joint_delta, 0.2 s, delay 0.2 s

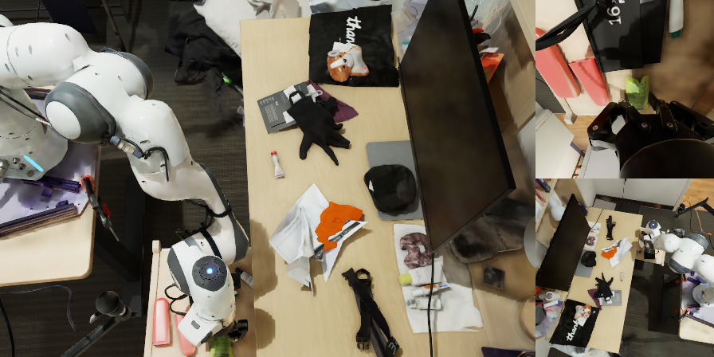R joints -20 67 -27 -94 36 162 30, 437 -519 -54, -3 -26 -96, 100 -3 -2, 50. Camera 524 -660 1140, 6 44 -90, 99 -10 1

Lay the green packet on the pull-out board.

R488505506523512480497465
